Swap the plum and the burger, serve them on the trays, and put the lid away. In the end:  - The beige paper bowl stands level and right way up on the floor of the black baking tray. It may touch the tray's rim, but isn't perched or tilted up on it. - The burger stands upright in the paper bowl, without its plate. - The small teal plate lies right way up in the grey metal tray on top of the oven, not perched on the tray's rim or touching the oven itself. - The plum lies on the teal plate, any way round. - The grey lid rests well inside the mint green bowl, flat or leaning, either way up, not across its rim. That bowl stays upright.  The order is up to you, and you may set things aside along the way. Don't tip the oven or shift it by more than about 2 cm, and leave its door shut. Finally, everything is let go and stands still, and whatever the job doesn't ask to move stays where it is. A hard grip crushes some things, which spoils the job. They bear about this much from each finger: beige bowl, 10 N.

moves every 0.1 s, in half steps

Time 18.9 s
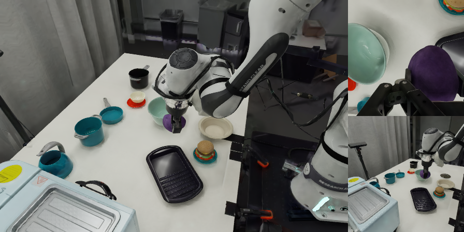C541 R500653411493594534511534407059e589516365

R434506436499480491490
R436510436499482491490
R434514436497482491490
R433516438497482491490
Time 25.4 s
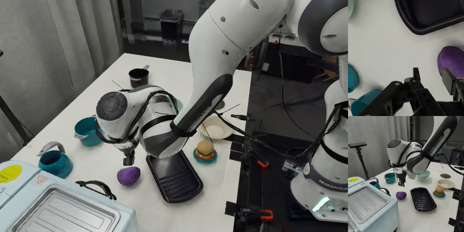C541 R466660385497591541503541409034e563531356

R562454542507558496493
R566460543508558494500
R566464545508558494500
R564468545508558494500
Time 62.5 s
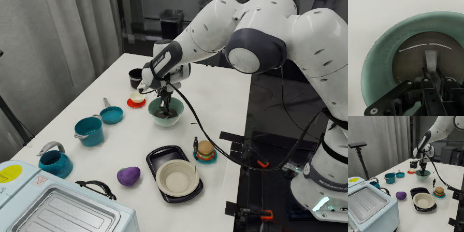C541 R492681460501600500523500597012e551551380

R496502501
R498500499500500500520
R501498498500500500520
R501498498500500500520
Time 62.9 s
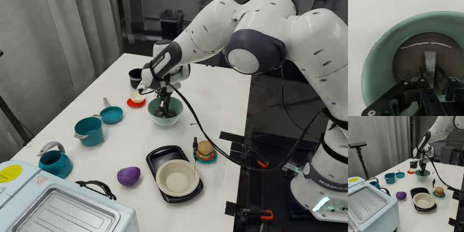C541 R491681461500600500522500598025e551551381

R502498499500500500512
hold
hold
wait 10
R504460495
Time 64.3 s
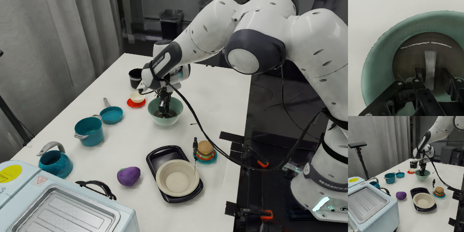C541 R491681461500600500522500598033e552551380

R506420494
R520390475498496499500
R537374453497492497500
R556392427495490494540
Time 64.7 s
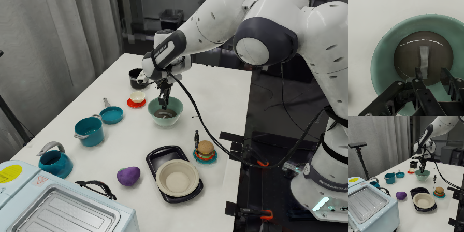C541 R491671461498600502521499598033e555545378

R569416410495488494540
R571444411495490494540
R575464412497490495540
R576476417499490496536
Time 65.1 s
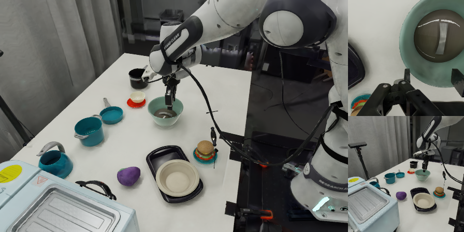C541 R500660449499600499516501599066e564532371

R569482425501490496527
R569486425502490499517
R569488425502490499509
R563488430502490499500
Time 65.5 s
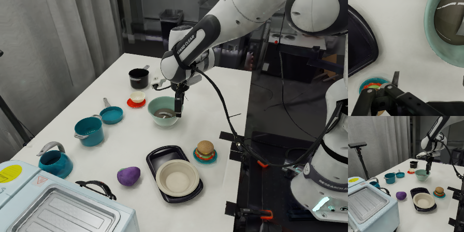C541 R509661438501600499511501599088e572525367

R564492428502492501500
R564494428502492501500
R560494435502494501500
R560498433502494501500
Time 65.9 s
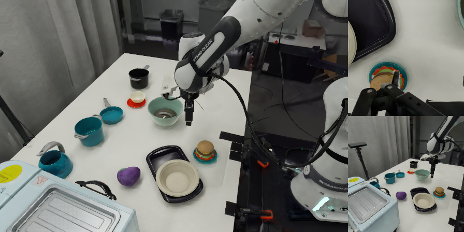C541 R518662427501600499504501600088e580520365

R559500430504496501500
R553502437504496501500
R553508435503496503500
R550510438501496502500
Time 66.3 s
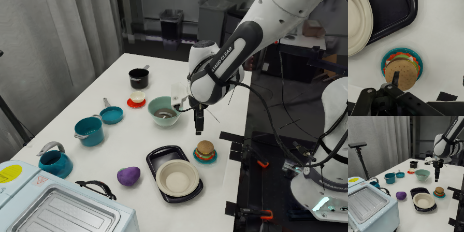C541 R526665417502600499500501600088e588517365

R546512445
R533504462501500502500
R520508475
R513510485503500503500
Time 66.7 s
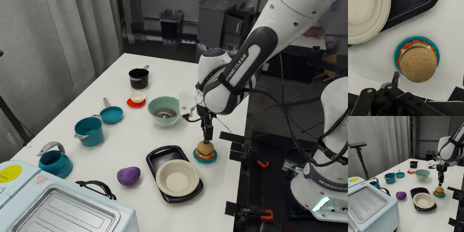C541 R532668409501600499497501600088e592515365

R509512490
R505514491
R502512492
R499512496
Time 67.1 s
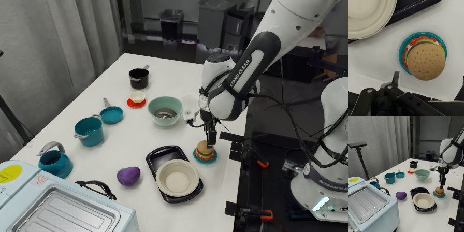C541 R535671406501600499497501600088e592515364

R498512499502500501500
R497514503
R498514506
R495512509
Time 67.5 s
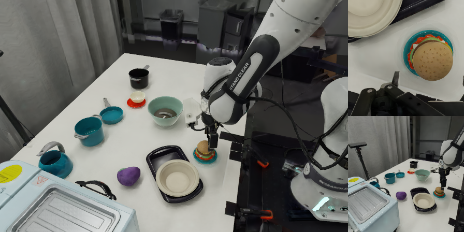C541 R536672404501600499496501600088e591516364

R494508513
R493504515
R491500516
R491500516
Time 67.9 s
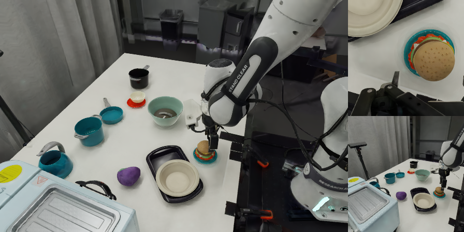C541 R536673404501600499496501600088e590516363

R491500514
R493500515
R495500511
R496500507
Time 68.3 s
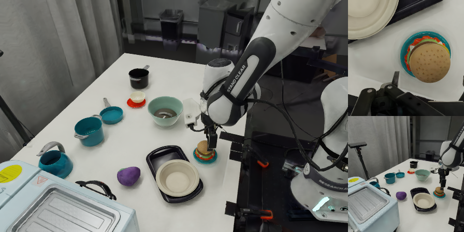C541 R535673406501600500497500600088e589516363

hold
hold
hold
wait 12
R499516498
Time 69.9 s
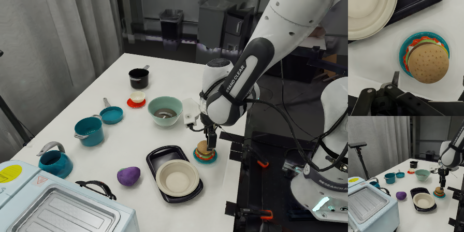C541 R535673406501600500497500600088e588517363

R496530499
R497540503
R496544513
R495536522506496500500
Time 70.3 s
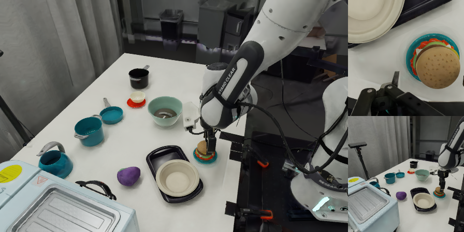C541 R535677403500600497498503600088e584518363

R495532524508496500500
R497530522508496500500
R498528520506496500500
R498528520506496500500
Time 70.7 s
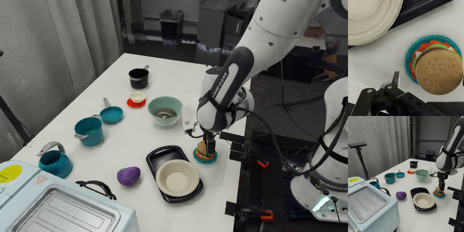C541 R535680404501600497498503600088e580520363

R498522520506496500500
R498522520508496500500
R498522520508496502500
R499518518508496502500
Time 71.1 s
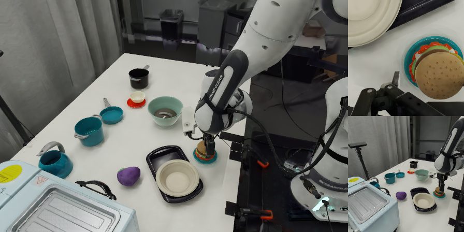C541 R534682404501600497497503600088e578521363

R499516518506498500500
R499512518506498500500
R499508518506498500500
R499508516506498500500
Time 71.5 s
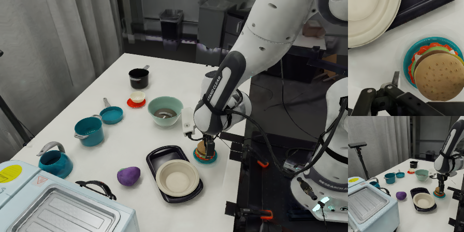C541 R534683404501600497497503600088e576522364

R499508516506498500500
R500506515506498500460
R501506511504498499460
R500504506502498501460
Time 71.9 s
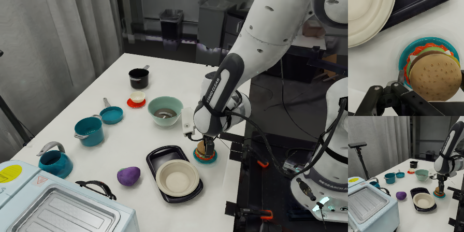C541 R534684406501600499497501600076e575523364

R499502502502498501460
R500500500500500500460
R500500500500500500460
R500500500500500500460
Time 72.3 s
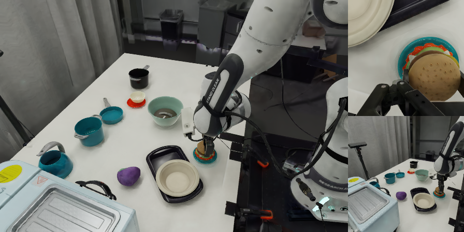C541 R534684406501600500496500600065e575523364

R500500500500500500460
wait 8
R492478500
R481458500500498500490
R458426493500494500490
R437400479496492501490
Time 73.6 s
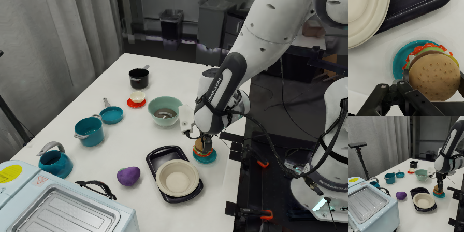C541 R531680409501600503493497600065e577522363

R423382458494492500490
R421376444491492501490
R426378433492492500490
R432382429494492500490
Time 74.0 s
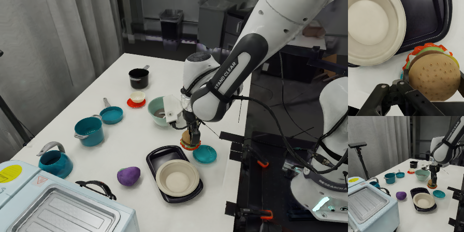C541 R517665403499600502486498599064e587517361

R438390422494492498490
R442398417495492496490
R452420412497494495490
R459440408497494495490
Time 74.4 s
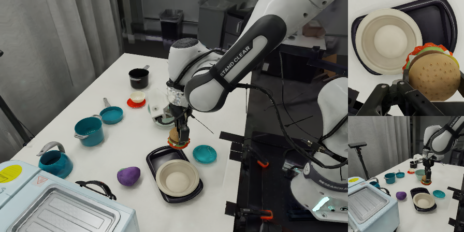C541 R507653394498600501480499598064e594514361

R471460416499496496490
R489500426500496494490
R503532434500494494490
R511548445500496494490
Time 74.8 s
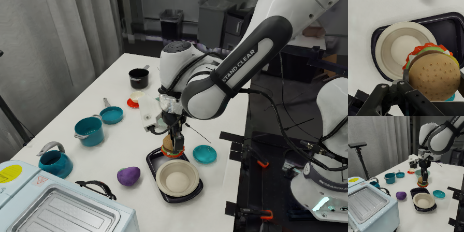C541 R502651381499600500475500597064e593514359

R516572455500496494490
R515586465501496498490
R516588474501494498490
R516592482501494498490
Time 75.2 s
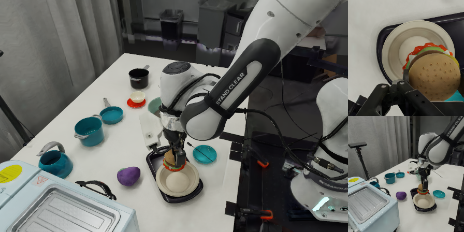C541 R503663376500600500473500596064e586517355

R514584488
R511576493500496500490
R509558497
R507546498
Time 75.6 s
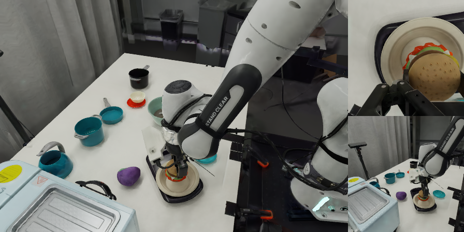C541 R505674374501600500471500596064e577522351

R504536499
R502528499
R500522500
R498518499
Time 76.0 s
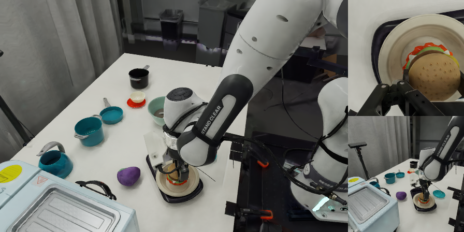C541 R506680374501600500471500596064e573524350

R496516499
R496516499
R496516499
R498512499
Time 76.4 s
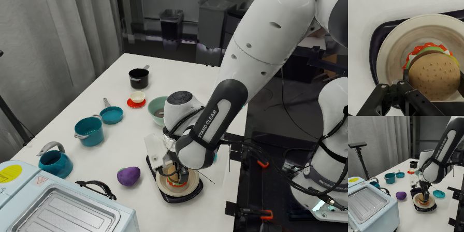C541 R506682374501600500471500596064e570526350

R498506499
hold
R496498499
R497496497
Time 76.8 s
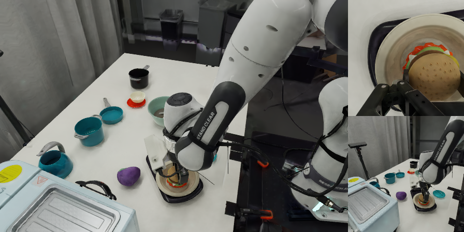C541 R506683374501600500471500596064e569526350

R499496498
hold
hold
hold
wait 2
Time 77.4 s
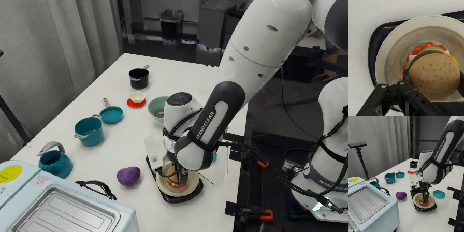C541 R506683374500600500471500596064e569526350

R501498498500498500524
R501498498500498500524
R501498498500500500524
R501498498500500500517
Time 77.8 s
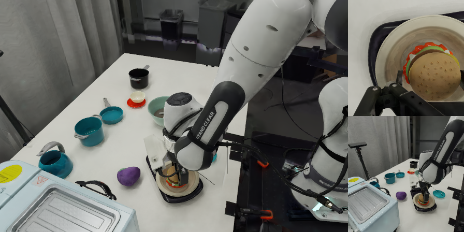C541 R506683374500600500470500596079e569526350

R501498498500500500508
hold
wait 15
R503456505500498500500
R504414507500496500500
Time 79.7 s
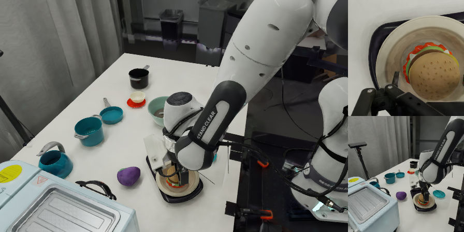C541 R505681375500600501469499595088e571525351

R522390532500484500460
R539382550496476499460
R557418568496472499460
R564456578494470498465
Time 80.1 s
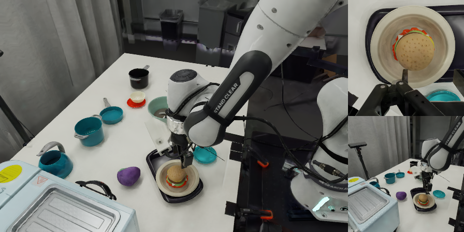C541 R507668381500600502461498592066e583518354

R562488578497470497474
R557514580499470498484
R552528583501468498493
R544534582501470498500
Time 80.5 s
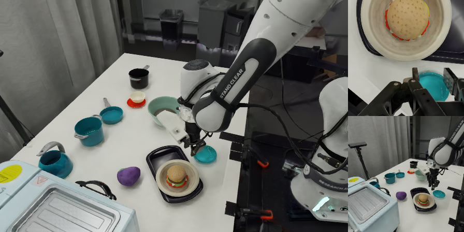C541 R518668393501600499447501585040e587517360

R537544585502470501500
R533552583502472501500
R528556578502472501500
R519548562504478501500
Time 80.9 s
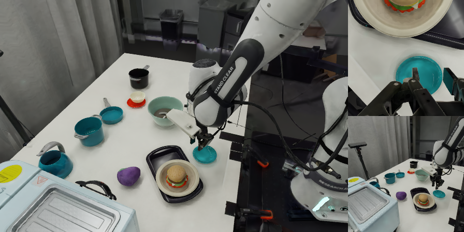C541 R524673403500600498436501577040e584518362

R511548552504482499500
R504544543504486501500
R499544537502486501500
R497542537502488501500
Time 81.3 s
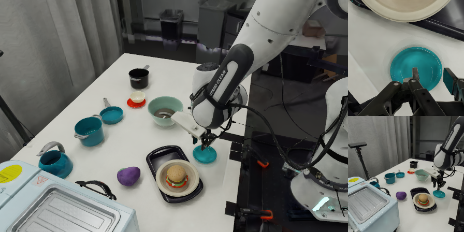C541 R527678407500600499431501572040e579521364

R497538537502490501500
R496534534502492501500
R494532532502494501500
R495530530502494501500
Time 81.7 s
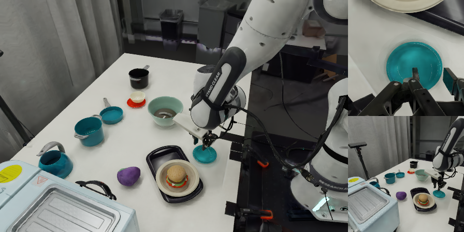C541 R528681409500600499429501570040e576522366

R494530527502494501500
R494528525502494501500
R493524523
R492520520
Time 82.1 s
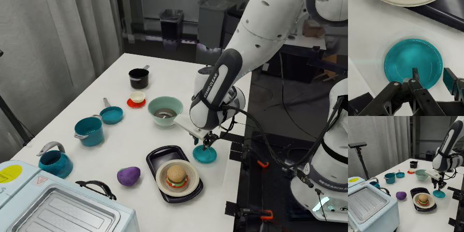C541 R529683410501600499427501569040e575524367

R490516518
R488514517
R491512514
R495510511
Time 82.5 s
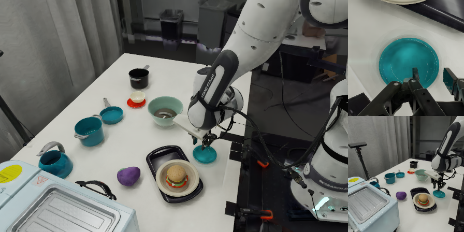C541 R528684412500600499427501568040e573525368

R498506506
hold
hold
hold
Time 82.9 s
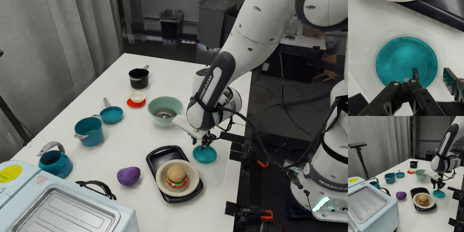C541 R528685413500600500427500568040e572526368

R501496498
R501496498
R501496498
R501496498
R501496498
R501496498
R501496498
R501496498
R501496498
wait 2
R503500497
R505500497
R505500497
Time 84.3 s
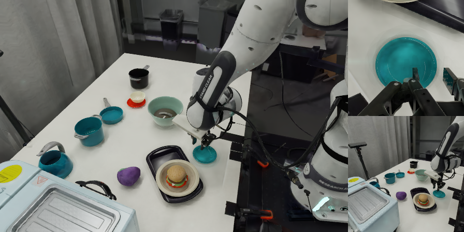C541 R527685413500600500427500568040e572525368

hold
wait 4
R497506503
R493510504
R490516505
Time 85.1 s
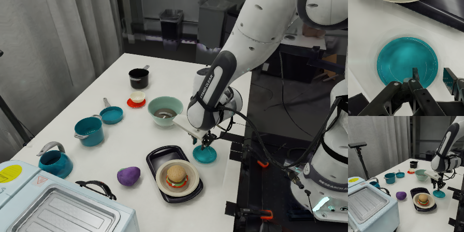C541 R528685412500600499427500568040e573525368

R488518507
R489524509
R490530512
R490532512
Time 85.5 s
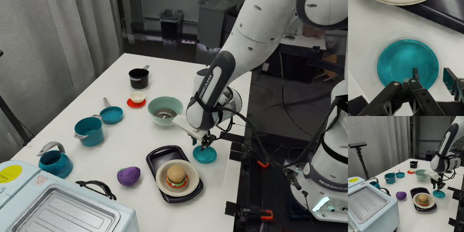C541 R527685412500600499427501568040e572526369

R492536512
R490538512
R490534512
R490534512
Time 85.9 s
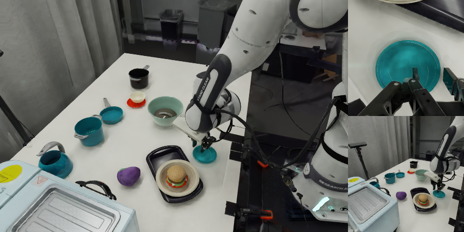C541 R528688412500600499427501568040e570527370

R490534512
R490534512
R490534512
R491534510
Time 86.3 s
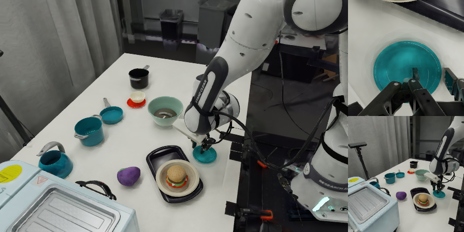C541 R527690412500600499427501568040e568529371

R491534510
R491534510
R491534510
R491534510
